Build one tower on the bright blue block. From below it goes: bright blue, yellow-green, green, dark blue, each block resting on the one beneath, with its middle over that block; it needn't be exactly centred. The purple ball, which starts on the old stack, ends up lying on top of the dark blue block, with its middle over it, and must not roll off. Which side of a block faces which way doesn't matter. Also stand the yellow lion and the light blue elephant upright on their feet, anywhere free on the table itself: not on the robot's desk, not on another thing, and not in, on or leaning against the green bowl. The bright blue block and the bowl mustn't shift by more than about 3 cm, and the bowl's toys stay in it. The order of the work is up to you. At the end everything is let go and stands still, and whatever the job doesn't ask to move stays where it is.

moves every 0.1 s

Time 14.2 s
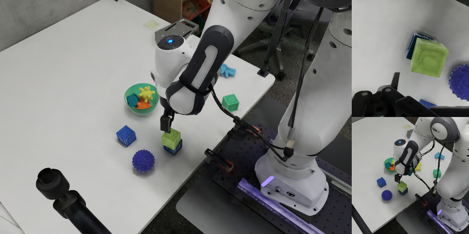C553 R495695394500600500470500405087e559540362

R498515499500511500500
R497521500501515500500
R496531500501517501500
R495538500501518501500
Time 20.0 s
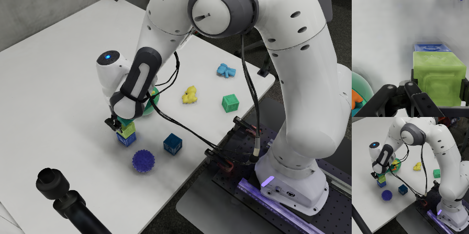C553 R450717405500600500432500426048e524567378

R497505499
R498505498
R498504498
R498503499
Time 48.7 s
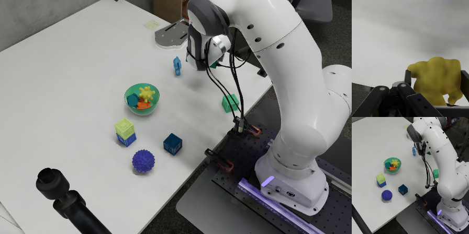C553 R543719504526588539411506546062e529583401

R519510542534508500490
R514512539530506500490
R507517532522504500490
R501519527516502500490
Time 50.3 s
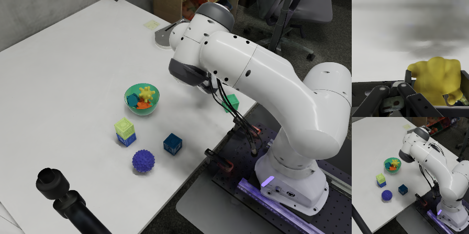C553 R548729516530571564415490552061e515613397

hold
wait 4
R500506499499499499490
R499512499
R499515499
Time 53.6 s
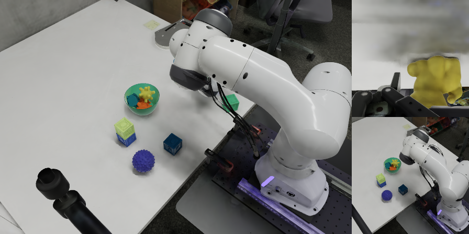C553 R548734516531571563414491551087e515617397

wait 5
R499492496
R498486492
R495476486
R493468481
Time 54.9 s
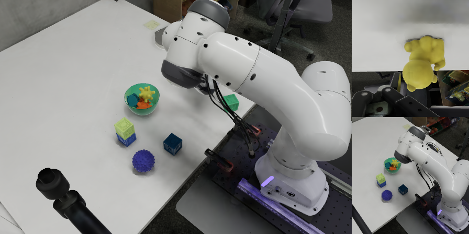C553 R543720509530570565414490550087e510606388

R515467418482518522500
R519474410477521527500
R520480406473524530500
R519479407472525531500
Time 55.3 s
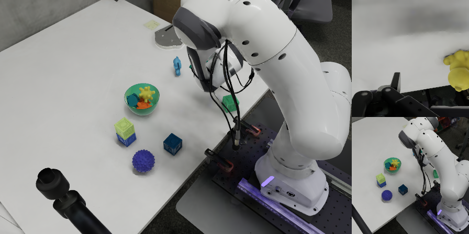C553 R551716482525587543432484572087e525576390

R516477418474524528500
R515476427477522524500
R512479439480519519500
R511484446482517516500
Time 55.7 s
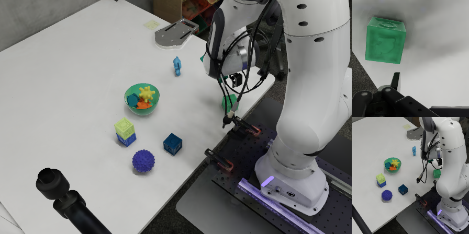C553 R556712462511598517453490588087e550556392

R510489454485515512500
R510492460486514510500
R508494469489511507500
R506495476491509506500
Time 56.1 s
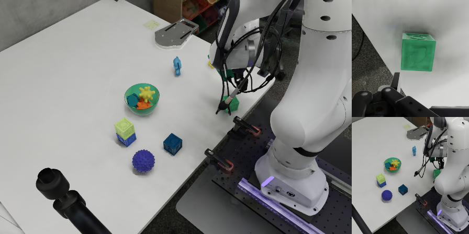C553 R559711451503600504465497594087e561551391

R503495484494507504500
R502496490496505503500
R501496494497503502500
R501497496498503501500
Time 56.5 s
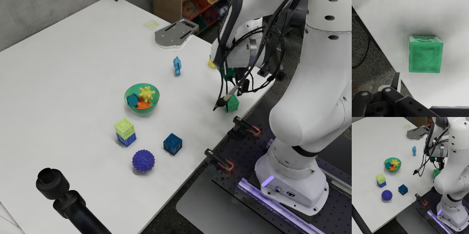C553 R559711449501600502467499594087e563550390

R501497496498503501500
R501497497498503501500
R501497497498503501500
R501497499
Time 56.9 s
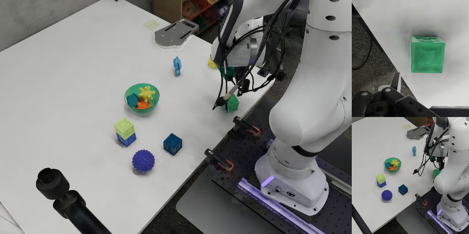C553 R559710448501600500468500595087e564549389

R500498499
hold
hold
hold
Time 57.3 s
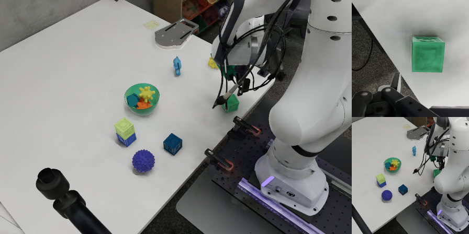C553 R559709448500600500469500595087e565549389

hold
hold
hold
hold
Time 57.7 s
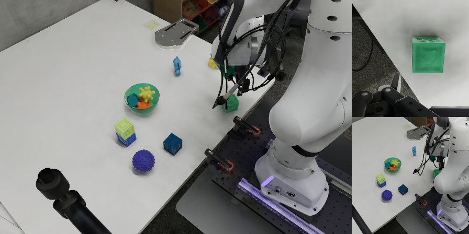C553 R559709448500600499470501595087e564549389

R500508501
R499516500
R499530500500501500500
R500543501
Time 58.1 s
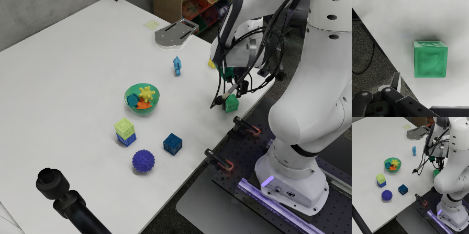C553 R558712446499600499472501596087e564550391

R502550504
R503553506
R503550509
R503545510
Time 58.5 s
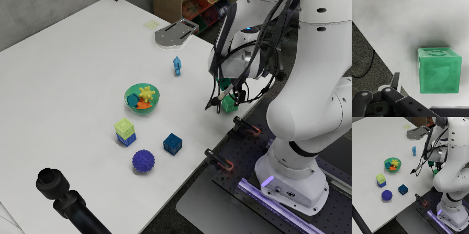C553 R558722445499600498473502596087e563557400

R502537510502498499500
R502530510502498499500
R502521509502497499500
R502514509502497500500
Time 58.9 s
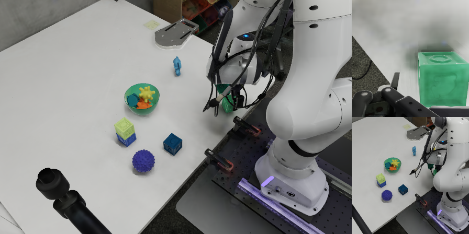C553 R558730445500600498474502596087e562563407

R502510508502497500500
R503508507502497500500
R503507507501497500500
R503507506501497499500
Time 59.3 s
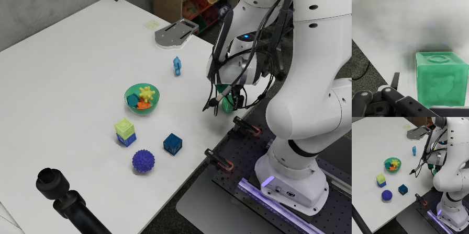C553 R558731446500600499473501596087e562564408

R502507505
R502506504
R501504502
R501502501
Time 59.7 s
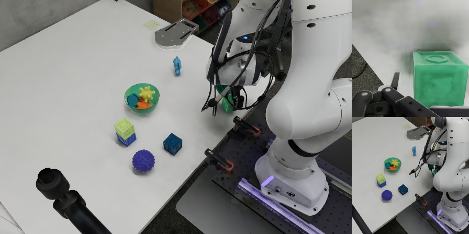C553 R559733447500600499471501596087e562566409

hold
R500498500
R501497500
R501498499
R500498499
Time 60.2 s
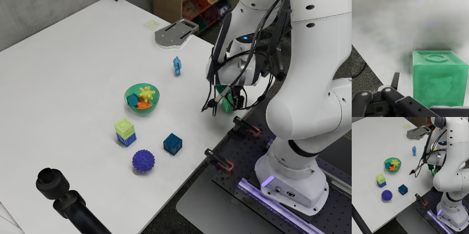C553 R559733448500600499471501596087e562567409

R500498499
R500498499
R500498499
R500498499
R500498499
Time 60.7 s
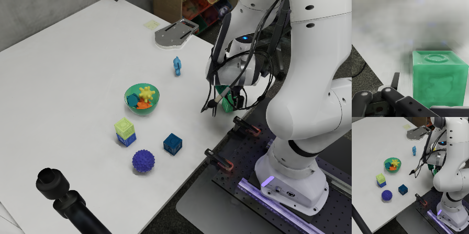C553 R559733448501600500471501596087e561567409

R500498499500500501460
R500498499500500501460
R500498499500500501460
R500498499500500501460
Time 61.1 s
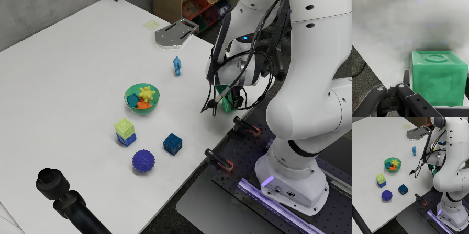C553 R559733448501600500471501596060e561566409

R500498498500500501460
R500499498500500501460
R500500498500500500460
R499500499500500500460
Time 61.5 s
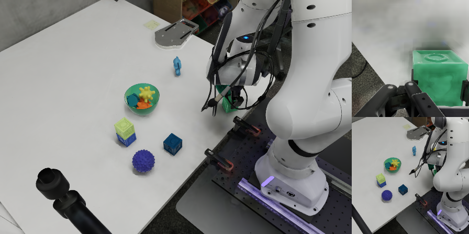C553 R559733447500600499472501596048e562566409

R499500500500499500460
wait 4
R500492501
R500485501
R493472498500497500490
R488462493499493500490
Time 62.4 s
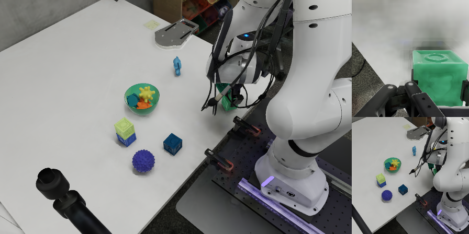C553 R558729448500600501470499595048e562563406

R468457483499482499490
R451455475499473499490
R436458468499465499490
R430461464499460499490
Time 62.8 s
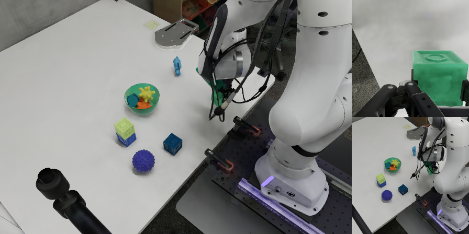C553 R546719444499600501450499586048e558555396

R429466463499458499490
R431469465499457498490
R432472467499457498490
R432474468499457498490
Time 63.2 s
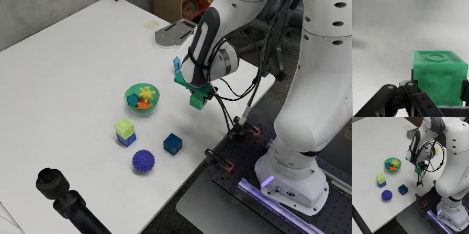C553 R519709432499600501414498551048e553549382

R430476470499457498490
R426478472499456498490
R424480472499456498490
R422482473500455498490
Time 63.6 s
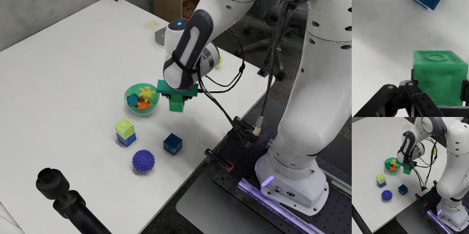C553 R497702422498600500400498507048e551547375

R422485473500455498490
R421488473500455497490
R422493474500456497490
R421498475500457497490
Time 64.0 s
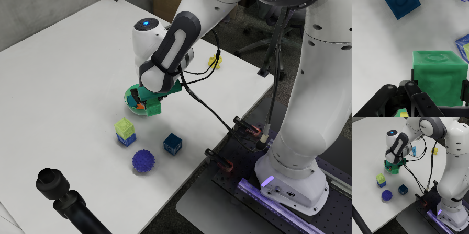C553 R477695414498600501406498467048e548547372

R426505478499460497490
R431510480499463497490
R442519485499470497490
R450526488499475497490
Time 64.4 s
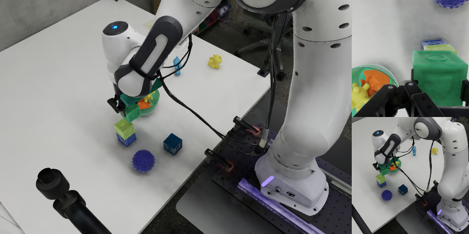C553 R455694406498600501428499431048e540552374

R467533494500484497490
R479537498500491497490
R488535501500496497490
R491531503
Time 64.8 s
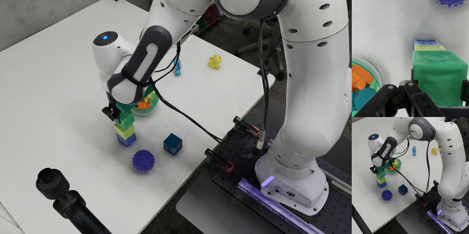C553 R451701404500600499435499424048e534557377

R491522503
R491516504
R491511503
R492509503
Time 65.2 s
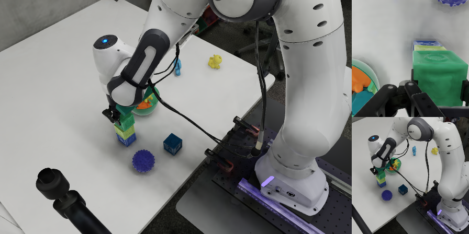C553 R450703404500600499435499424048e532559378

R493509503
R493509502
R494509502
R495507501
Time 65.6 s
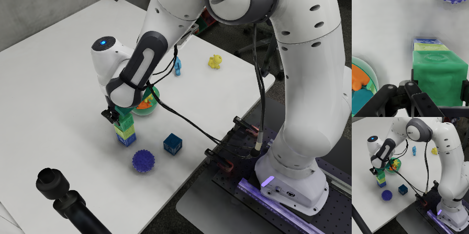C553 R449705405500600500436500423048e531560378

R497505501
R499502501
hold
hold
hold
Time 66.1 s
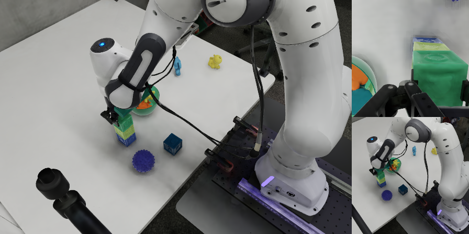C553 R448706405501600500436500423048e530561378

R501499500500501500539
R501499500500501500539
R501499500500501500539
R501499500500500500532
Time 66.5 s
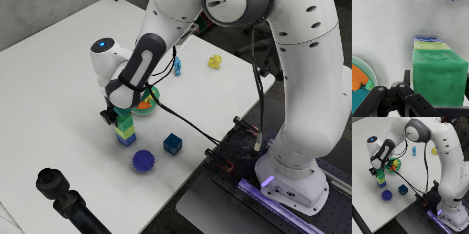C553 R448706405501600500436501424068e530561378

R501499499500500500523
R501499499500500500514
R501499499500500500505
hold
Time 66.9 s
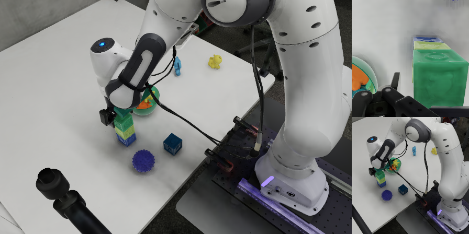C553 R448706405501600500435501424087e530561378

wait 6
R501491499
R501483499
R503467499
R506453497
R533461491
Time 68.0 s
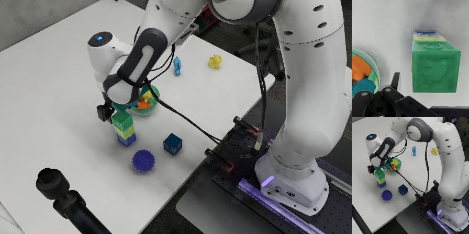C553 R447699406499600502436501423087e533558376

R558474485498499499500
R580497481497498499500
R588513479497497499500
R585522480498497500500
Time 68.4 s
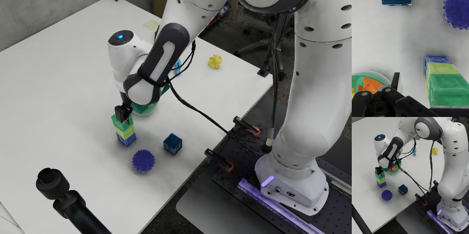C553 R466698402501600501436502423087e542550373

R578525481498497501500
R566522485499497501500
R558519490500496501500
R547514494500496501500
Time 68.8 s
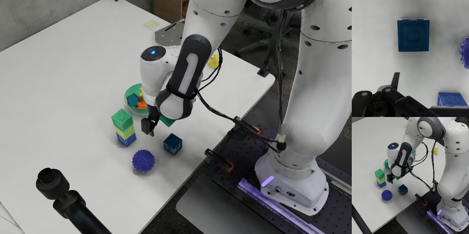C553 R486707396501600500436500423087e545548372

R539511496500497501500
R529507499501497501500
R522504502501497501500
R513501503
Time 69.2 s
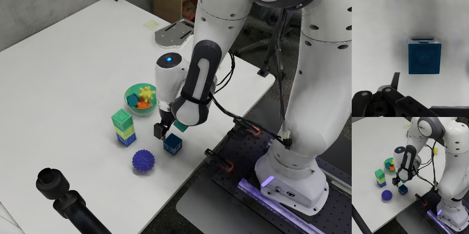C553 R494711394500600499437500422087e546548373

R506499503
R502497504
R501497504
R501497504
R501497504
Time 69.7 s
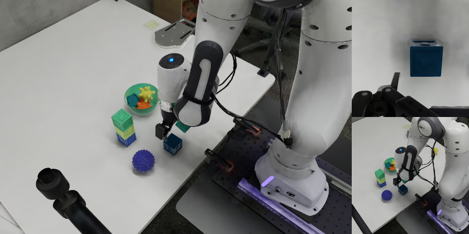C553 R495711394500600500437500422087e546548373

R501497504
R501497503
R501498501
hold
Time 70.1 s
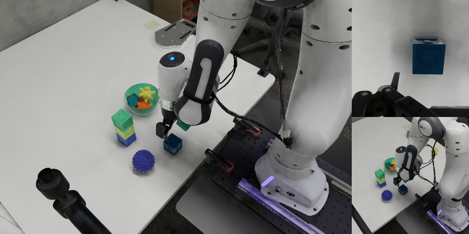C553 R495710395500600500439500421087e546548373

hold
hold
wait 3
R500508500
R500515500
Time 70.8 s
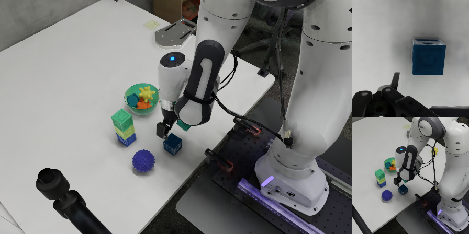C553 R496710395500600501439500421087e546548373

R499530500
R498543500499501500500
R497551499
R495554500
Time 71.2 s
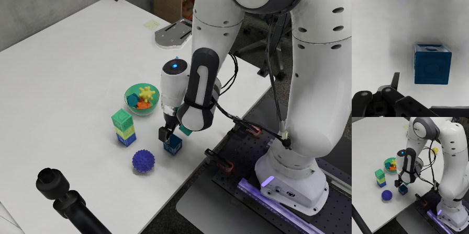C553 R497716395500600501439500421087e541551375

R493551501
R492546501
R492538501
R492531501
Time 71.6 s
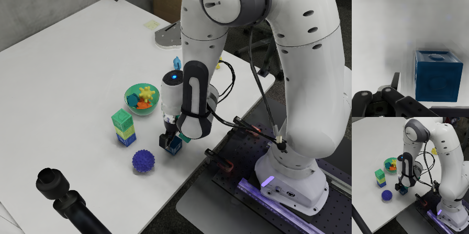C553 R497727395500600500440500420087e531560379

R493523501
R494516501
R494512500
R495509500
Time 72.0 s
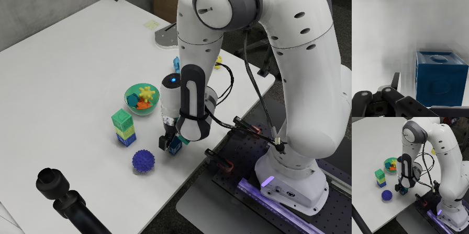C553 R497731395500600500440500420087e528563380

R495509499
R496509499
R496508499
R498507499
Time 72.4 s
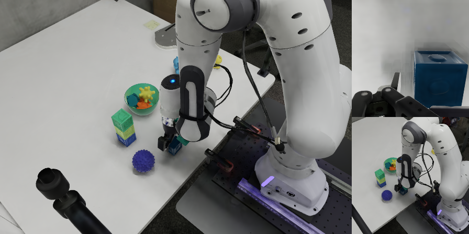C553 R496732395500600500438500421087e527565380

R498504500
hold
hold
hold
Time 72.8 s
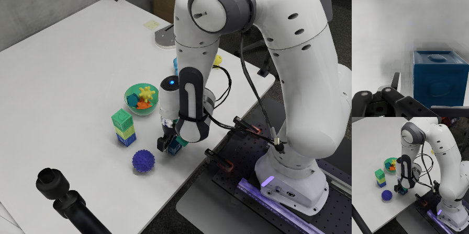C553 R495733395500600500438500422087e526566381

R501498500
R501498500
R501498499
R501498499
R501498499
R501498499
R501498499
R501498499500500500460
R501498500500500500460
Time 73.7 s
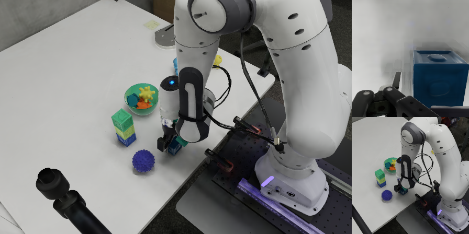C553 R495733395500600500438500422080e526566381

R501498500500500500460
R501498500500500500460
R501498500500500500460
R501498500500500500460
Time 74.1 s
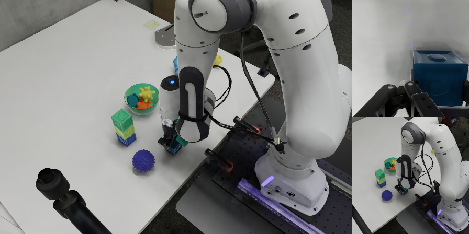C553 R495733395500600500438500422048e526566381

R501500500500500499460
R501500500500500499460
R501500500500500499460
hold
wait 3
